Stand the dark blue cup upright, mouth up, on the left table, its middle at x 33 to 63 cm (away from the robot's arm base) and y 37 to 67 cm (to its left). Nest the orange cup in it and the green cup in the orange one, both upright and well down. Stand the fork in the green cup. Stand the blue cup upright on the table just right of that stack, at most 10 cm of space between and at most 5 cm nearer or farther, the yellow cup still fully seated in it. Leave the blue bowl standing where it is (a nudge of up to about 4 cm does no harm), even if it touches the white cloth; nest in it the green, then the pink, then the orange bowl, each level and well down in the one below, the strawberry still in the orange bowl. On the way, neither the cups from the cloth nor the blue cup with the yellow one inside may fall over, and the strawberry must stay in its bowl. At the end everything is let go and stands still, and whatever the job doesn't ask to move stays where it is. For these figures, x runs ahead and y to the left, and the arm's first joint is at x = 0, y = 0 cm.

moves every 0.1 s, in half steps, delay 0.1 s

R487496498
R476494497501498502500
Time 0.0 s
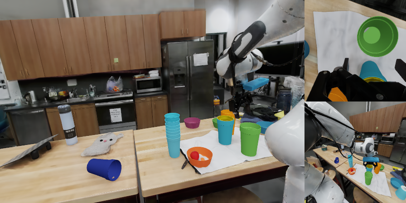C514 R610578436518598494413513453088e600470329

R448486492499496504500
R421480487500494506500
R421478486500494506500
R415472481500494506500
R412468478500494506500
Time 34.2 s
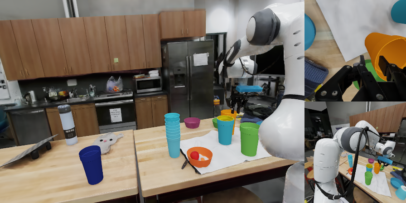C514 R624590484492600498401492491034e603482375

R490500493
R494496493
R496494495
R499492496
R499494496502500499467
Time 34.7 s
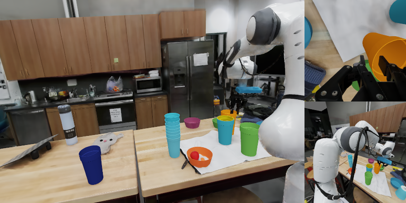C514 R622591483491600499401491491034e603482375

R499498498500500500467
R499500498500500500469
R500502500500500500480
R501502502500500500490
hold
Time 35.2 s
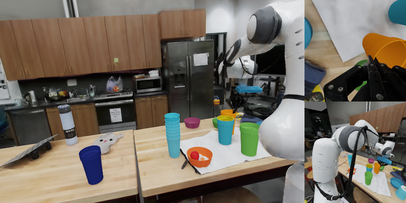C514 R622590483491600499401491491003e603481374

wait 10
R501488502
R501476502
R501440502
R500406500
R496366495
R493342490
R480336481
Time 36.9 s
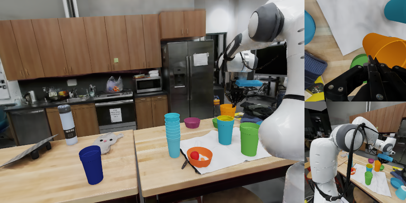C514 R622578484490600501401490490003e602479370

R465342473
R439360463495502497498
R420376454494502495498
R415406452494502495498
R421430450494502493498
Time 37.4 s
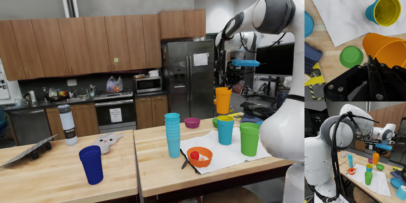C514 R611551481488599502401489488003e599475361

R429446450494502493498
R454468457494502493498
R454476455494502493498
R448480451494504493498
R436476446494504493498
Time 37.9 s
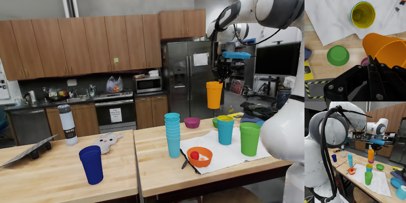C514 R596542476488599501402488486003e596473354

R446478451494504493498
R444476450496502493498
R443476448496502493498
R436476444496504493498
R448480451496504493498
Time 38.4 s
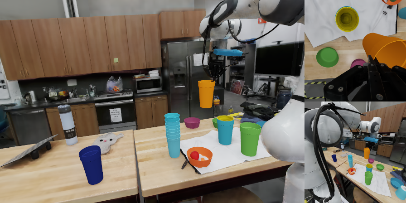C514 R582537470488599501402488485003e594471349

R446478451496504493498
R444476450496504493498
R437474448496504493498
R449480454496504495498
R447478453496504495498
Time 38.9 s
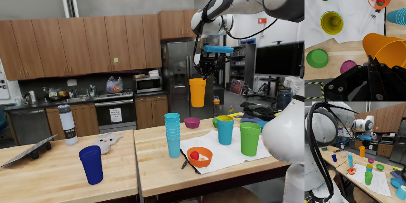C514 R568533464489599500402489484003e593470345

R444478452496504495498
R435476448496504495498
R445480455496504495498
R443480454496504495498
R439482455497504497498
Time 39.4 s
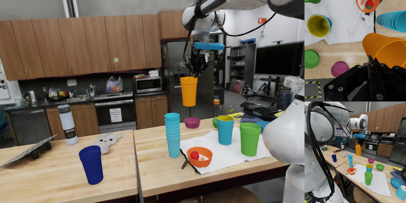C514 R555529458489599500402490482003e591470341

R432482451497504497498
R444486458495504497498
R442488457495504497498
R438490458495504497498
R429490456497504497498
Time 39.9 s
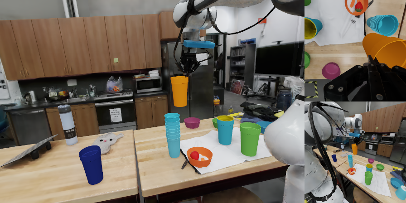C514 R542527452489599500402489481003e590470339

R443492460497504497498
R439492462497504497498
R437492462497504497498
R426492461
R439492468
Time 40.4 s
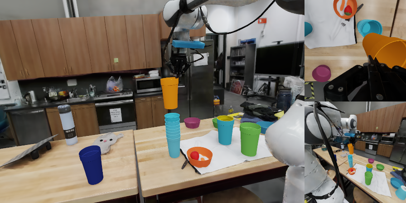C514 R528527444490599499403490480003e589470338

R435494471
R432496474499504498498
R421498473
R432498480
R428504481
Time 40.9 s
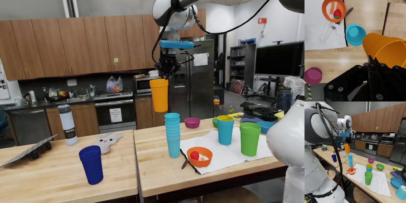C514 R514526437490600499403490479003e587470337

R426508482498504499498
R417512480
R432510487
R432512487499502498498
R430514487
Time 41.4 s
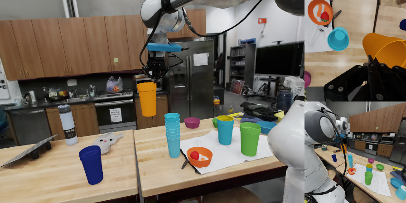C514 R500529430489599498403489478003e585470340

R422516483
R434514488503504495498
R432516488503504495498
R428516488503504495498
R421518486
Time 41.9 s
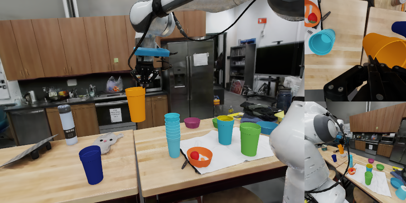C514 R487532425489599498403489477003e582471343

R433514490
R430516489501502496498
R426516490
R417518487
R429516492
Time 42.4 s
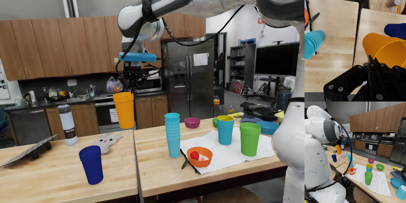C514 R474536419490599497404489475003e577473348

R426516490
R422516489501504498498
R414518485
R426514490
R424516491501502498498
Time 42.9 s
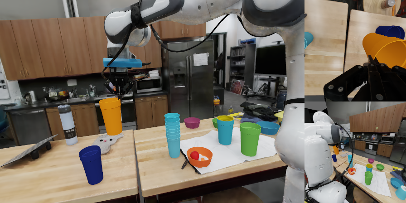C514 R460540413490599497404490474003e571476354

R421516492
R416518489
R426516490
R433514492
R443510498501504498498
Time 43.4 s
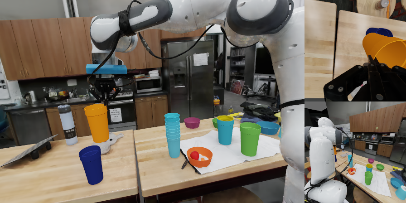C514 R447544407490599497404490473003e564481360

R451508502
R459506502
R466504504501506496498
R474502505501506496498
R486500508501506496498
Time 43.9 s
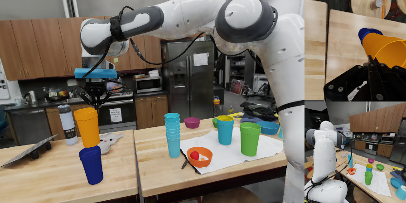C514 R438547405489599497405488472003e558485363

R490500509501506496498
R491498511503506495498
R488500508503506495498
R487500506502506493498
R490500507502506493498
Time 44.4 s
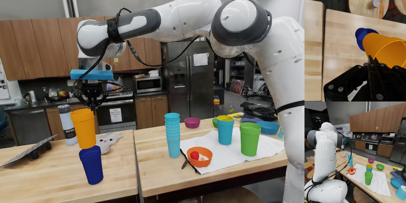C514 R434547404488599497405488472003e556487364

R495500512502506493498
R500498515501506496498
R504498515501506496498
R506496515503506495498
R506498513503504495498
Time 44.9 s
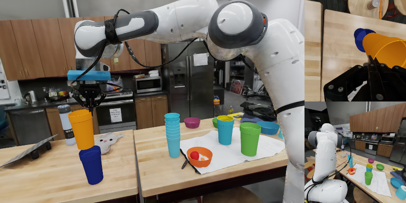C514 R433548404489599497405489472003e554488364

R502498508
hold
hold
hold
hold
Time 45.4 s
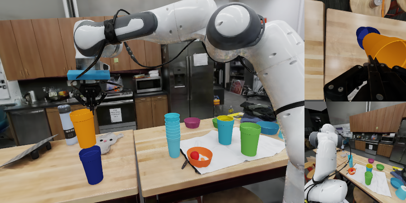C514 R433547405491600498404491474003e553489365

R502514499
R502530499
R502558499
R501582498
R502600499
R506606500
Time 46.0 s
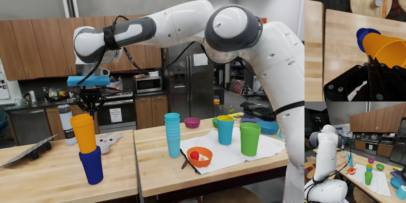C514 R433555404492600497404491473003e552490366

R509606502
R511596501
R511570501
R511558501
R511548503
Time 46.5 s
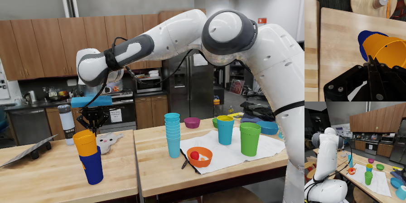C514 R432572404492600497404492473003e551492367

R511546503
R511542503
R509538504
R509532502
R509528502
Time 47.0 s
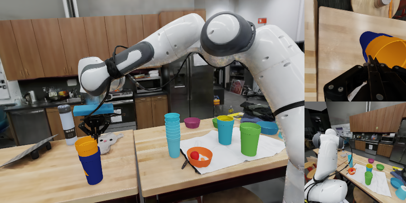C514 R433579404492600497404492473003e551492368

R509526502
R509524502
R509524504
R507518504
R507514504
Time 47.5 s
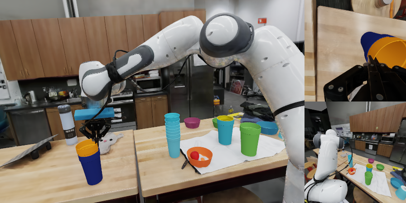C514 R433583404492600497404492473003e550493369

R507508502
R507506502
R507506502
R507506502
R509504502
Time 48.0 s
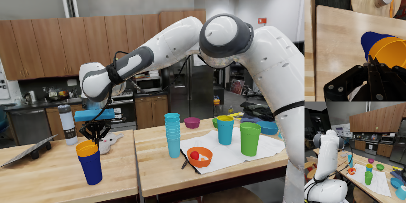C514 R432584404492600497404491473003e550493369

R511500501
R511496501
R511496501
R508496500
R504496499
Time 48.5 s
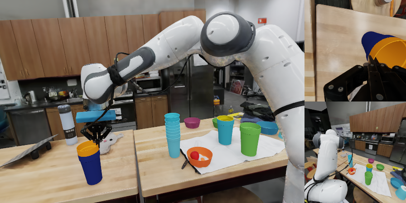C514 R433585404491600498404491473003e551492368

hold
hold
hold
hold
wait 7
R498502499498500499526
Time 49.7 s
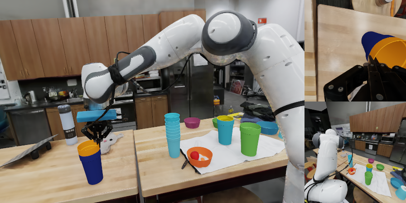C514 R434584404491600499404491474003e552492368

R498502499498500499526
R498502501498500499524
R498502501498500499514
R498502501498500499505
hold
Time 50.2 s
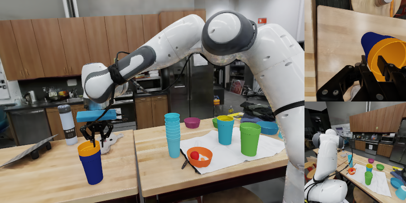C514 R434584404491600498404491474029e552492368

hold
hold
hold
hold
hold
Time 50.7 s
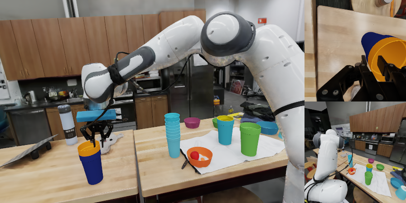C514 R434585404491600497404491474029e551492369

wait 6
R502486501
R502474501
R516450504
R531430506
R557426509
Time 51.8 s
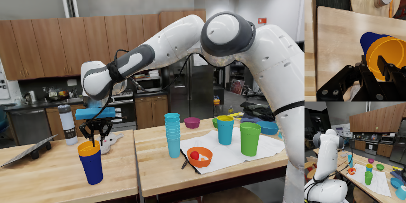C514 R433581404491600496404491474029e552492368

R581428512
R591442511
R607462509
R616476506
R623484506
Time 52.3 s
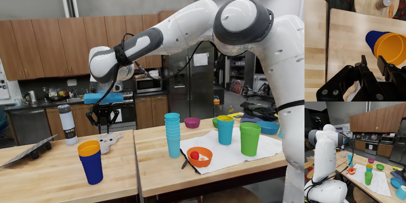C514 R443569407491599495404490474029e560485364

R603492503506502498500
R604492505506502500500
R604492505507502502500
R613490509507502502500
R597494511509502502500
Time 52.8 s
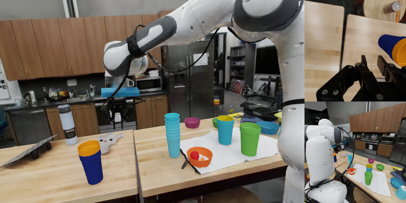C514 R459566408492599494404490473029e569478357

R601492512509502502500
R604492514509502502500
R613492515509504502500
R598494515509504502500
R602492514509504502500
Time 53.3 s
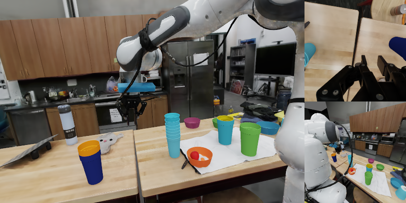C514 R474563409492599494404491472029e577473347

R604492514507504502500
R614492513507504502500
R599494511506504500500
R603494510506504500500
R606494507506504500500
